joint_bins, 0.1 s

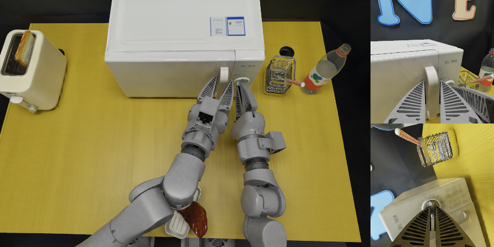R joints -79 -17 -8 -113 123 19 -19, 532 -230 139, 98 6 -21, -22 35 -91, 9. L joints 48 2 46 -101 -31 39 37, 526 -166 182, 89 -33 -31, -35 -94 0, 34. Base. Camera 204 -85 797, 31 4 -95, 2 -100 -3

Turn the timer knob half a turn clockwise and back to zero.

129 118 123 129 113 127 126 14 128 128 128 128 128 128 128 76 128 128 128
